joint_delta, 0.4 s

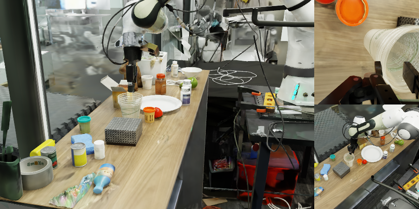R joints 15 39 -2 -96 31 133 -18, 649 225 144, -6 37 -93, -15 92 37, 28. Camera 275 1392 533, 21 -91 -35, -97 -23 0

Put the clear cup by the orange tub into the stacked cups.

R500439485501477436526544
